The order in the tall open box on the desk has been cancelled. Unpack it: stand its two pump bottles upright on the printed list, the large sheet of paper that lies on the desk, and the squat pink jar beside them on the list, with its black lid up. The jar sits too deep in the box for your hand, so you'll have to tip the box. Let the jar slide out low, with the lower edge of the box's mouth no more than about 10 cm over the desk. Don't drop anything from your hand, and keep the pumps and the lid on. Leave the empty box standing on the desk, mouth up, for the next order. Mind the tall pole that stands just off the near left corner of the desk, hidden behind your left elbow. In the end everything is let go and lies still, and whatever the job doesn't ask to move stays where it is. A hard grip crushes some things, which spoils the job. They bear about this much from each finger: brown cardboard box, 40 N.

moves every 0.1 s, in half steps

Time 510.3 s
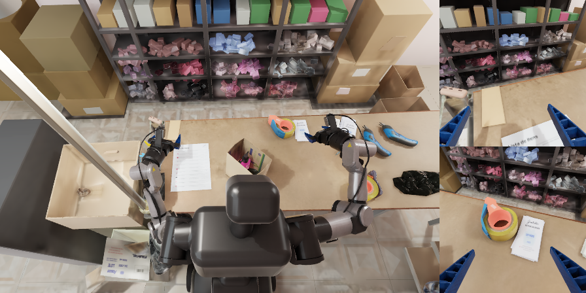C559 R617757423470559575593501536101e625739312 L430760426524529593597499475102e430775311

L532492493494506498500
L567484487490512498500
L603470480488520497500
L619468475484524495500e469472529
L627462472484526495500e460464534
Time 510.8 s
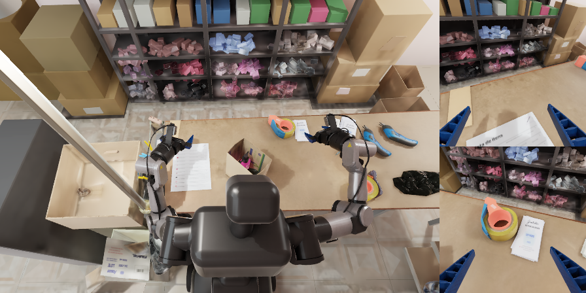C559 R617757423470559575593501536101e625739312 L452754421538538584592491463102e428772316

L630468468482526497500
L632464468484526495490
L632460466486526495490e492458556
L628460460486526497479e486448555
L622462455484526499484
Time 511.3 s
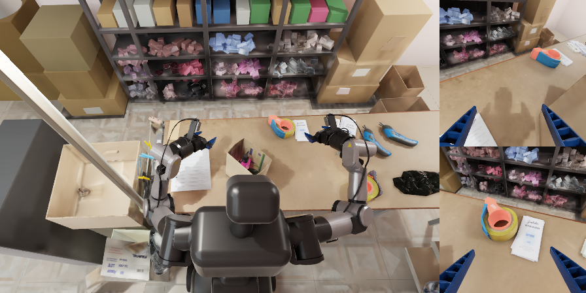C559 R617757423470559575593501536101e625739312 L484746411557548567581479446082e425760330

L620458447482524501476
L617452441480524501484e487410567
L605456429480526509476e479390563
L598460420479524513483
L584472406481522521487
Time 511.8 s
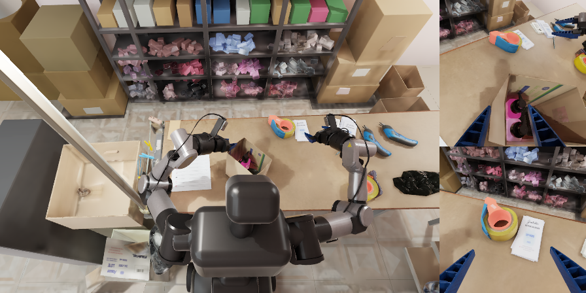C559 R617757423470559575593501536101e625739312 L512736392566562542570470435047e425738346

L575484393483522529494e512362547
L554496400487518531500e519366533
L542502408491516532500
L529506425493512528500
L523506441495510522500e532424507
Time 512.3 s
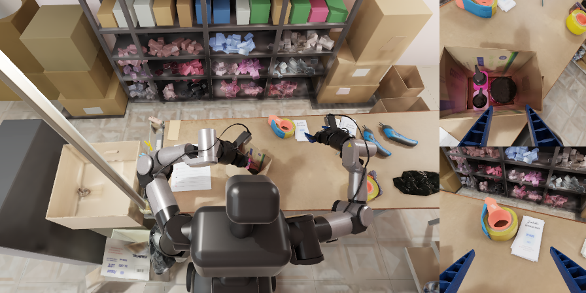C559 R617757423470559575593501536101e625739312 L525736369553581525566479428043e431711353

L509504470497504512500
L502500494
hold
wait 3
L491518516491502518500
L483532531484502535500
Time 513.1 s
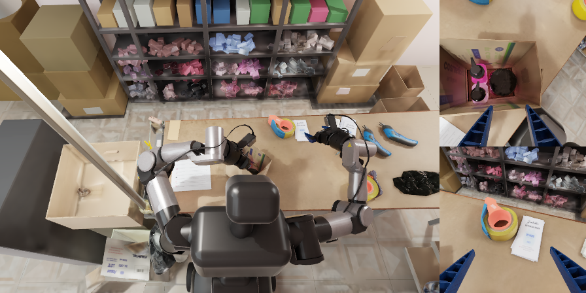C559 R617757423470559575593501536101e625739312 L524739369544588520567483428043e436703353

L478544547478500547500e560406495
L472550553476500553500
L474542549480496547500
L478530535484496539500
L485534527489498528500
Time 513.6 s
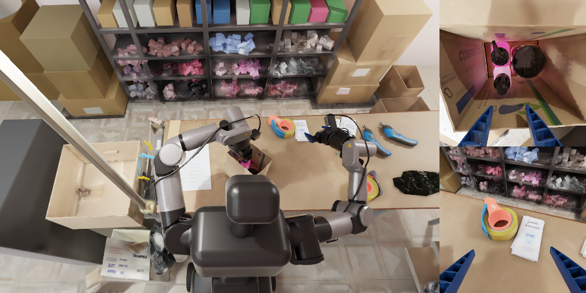C559 R617757423470559575593501536101e625739312 L519750378508600502571496429043e455685351

L487542521493498522500
L492558510495500512500
L498566502
L498560500
L498546498
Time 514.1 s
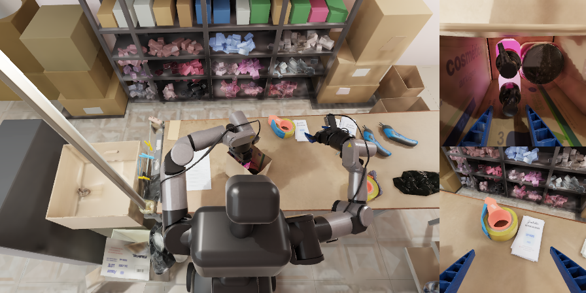C559 R617757423470559575593501536101e625739312 L517763381501600500571499430043e461687352

L498524498500500500460e502500500
L498510498500500500460e502494496
L500500500500500500472
L500500500500500500475
L502498500500500500475
L502498500500500500475
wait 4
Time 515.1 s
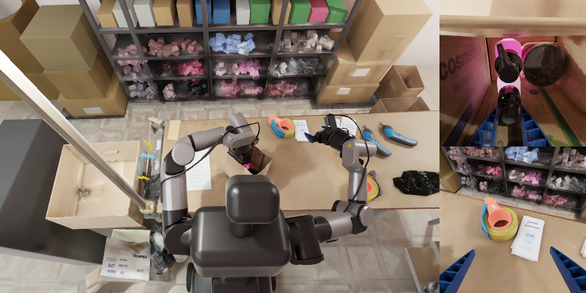C559 R617757423470559575593501536101e625739312 L517765380500600499571499430026e461687352

L500482500
L500462500
L504438504
L504426504
L508430502500500496490
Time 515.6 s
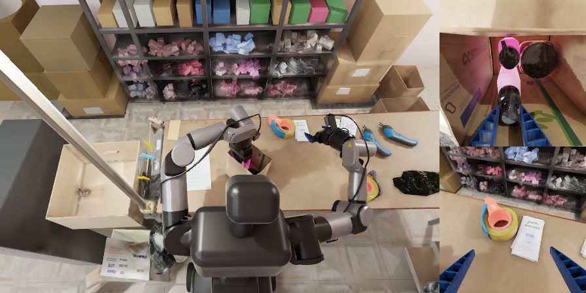C559 R617757423470559575593501536101e625739312 L518753380501600499571499430026e462683350

L510440498496500494490
L518460493489496483490
L527474485481494473490
L527488483477496467490
L525494483478496465490
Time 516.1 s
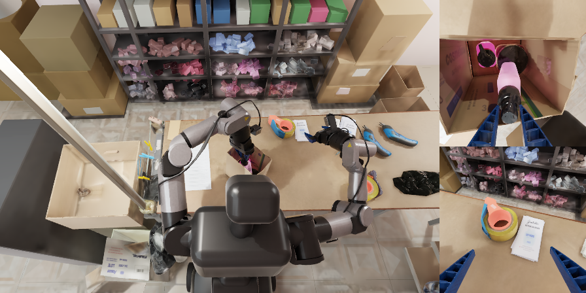C559 R617757423470559575593501536101e625739312 L523745377518598487570478432026e460681349

L508474494489500468490
L492452502499502468490
L469420519513502469490
L453402530525504471490
L442388540535504474490
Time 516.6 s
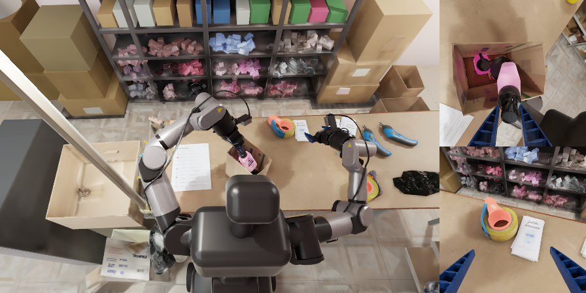C559 R617757423470559575593501536101e625739312 L517727380545589492559464428026e440679346

L438388541537504478490
L430402545541506484490e435494467
L426414547542508490490e441502469
L424450545538510500490
L426478545536510506490
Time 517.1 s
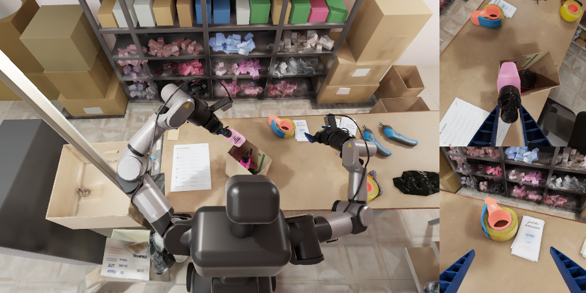C559 R617757423470559575593501536101e625739312 L501707391553583516550484415026e425677338

L416522544527512517490
L410548548523514525490
L408580542511512532490
L412594536502512536490
L413602532494512536490
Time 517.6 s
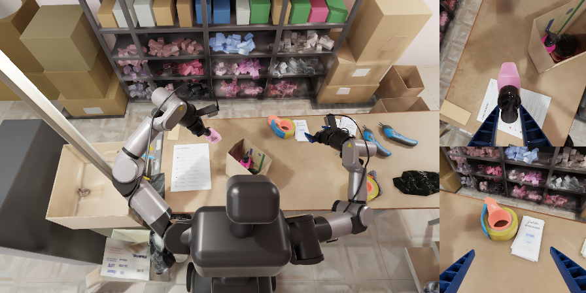C559 R617757423470559575593501536101e625739312 L476724402533591523537511407026e420681337

L413600532491510534490
L407598532489510532490
L405594530485510529490
L401588528483508525490
L401582526481508523490
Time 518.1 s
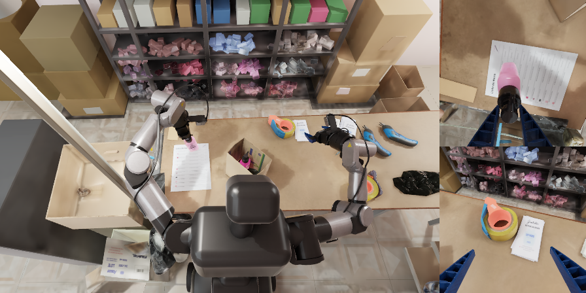C559 R617757423470559575593501536101e625739312 L453747410511599509523507403026e426686344

L413572520483508519490
L425564519485506517490
L449552512489502512490
L464544508494500510490
L484542503
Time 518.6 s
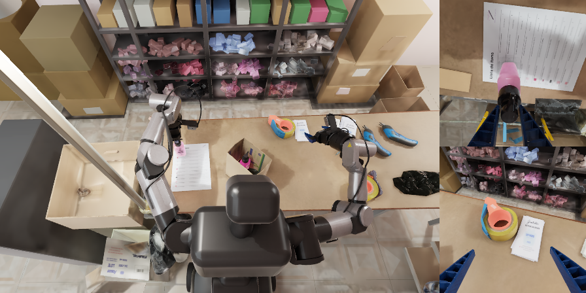C559 R617757423470559575593501536101e625739312 L439761413500600500518500402026e434691350

L492542500
L496526500
L494510500
L496502502e492506500
hold
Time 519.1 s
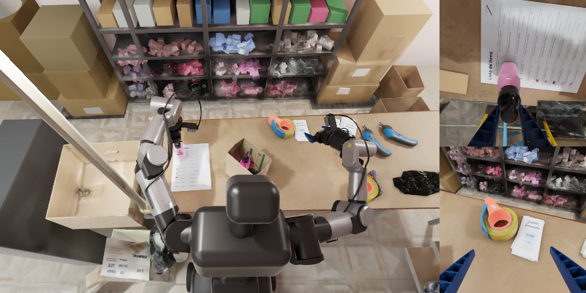C559 R617757423470559575593501536101e625739312 L438765413499600499517499402026e433693350

hold
hold
hold
hold
hold
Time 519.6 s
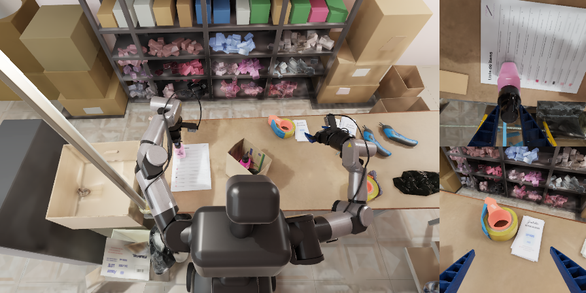C559 R617757423470559575593501536101e625739312 L438765413500600499518499402026e433694350

hold
hold
L500500498500500500517
L500500498500500500517
L500500500500500500515
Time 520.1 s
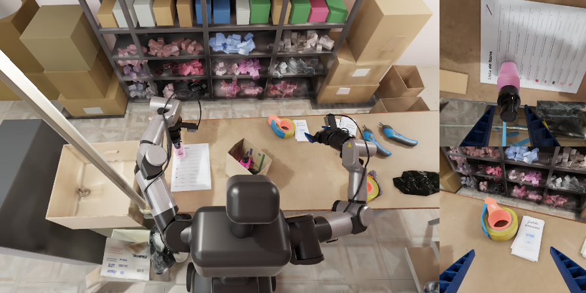C559 R617757423470559575593501536101e625739312 L438765413500600499518499402041e433693350

hold
hold
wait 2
L502482500504500498500
L502462500506500496500
L520454493508494494500
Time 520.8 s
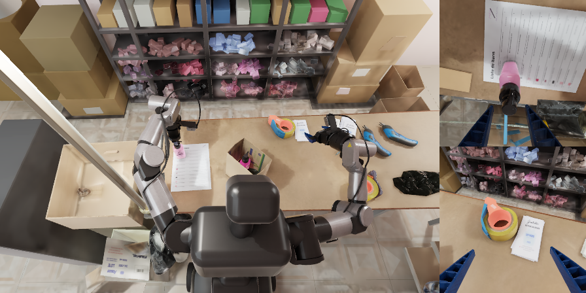C559 R617757423470559575593501536101e625739312 L439761413501600502519502402042e431691348

L543462482508490494500
L579462469508484490500
L604460461509478488500
L618458453507478484500e483476477
L620456451505478484500e491484484
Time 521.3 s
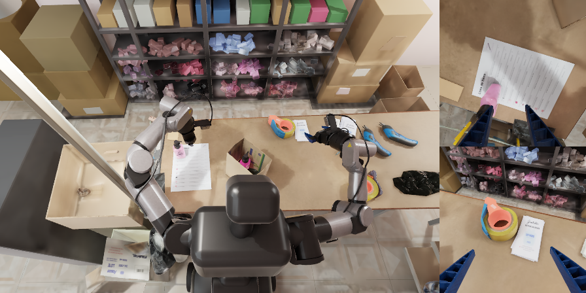C559 R617757423470559575593501536101e625739312 L459752405508599509537505407042e426683342

L620456449501480482500
L620456449497480482500
L620456449497480484500
L622456449497480486500
L623462445496480492500e541490514
